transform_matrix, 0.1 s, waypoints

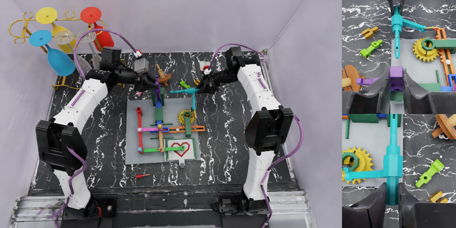R 465 -142 132, -2 86 -52, 100 4 3, 16. L 459 38 192, 3 -97 -26, -100 -3 -1, 16. Camera 73 -3 839, 37 -2 -93, -2 -100 1
right matrix: -0.045 0.999 -0.015 0.465 0.514 0.036 0.857 -0.142 0.857 0.031 -0.515 0.132; gripper: 0.016
left matrix: 0.000 -1.000 0.028 0.459 -0.257 -0.027 -0.966 0.038 0.966 -0.008 -0.257 0.192; gripper: 0.016

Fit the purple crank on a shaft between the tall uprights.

right matrix: -0.042 0.999 -0.017 0.465 0.510 0.037 0.859 -0.142 0.859 0.028 -0.511 0.132; gripper: 0.000
left matrix: -0.004 -1.000 0.031 0.459 -0.258 -0.029 -0.966 0.039 0.966 -0.012 -0.258 0.181; gripper: 0.000
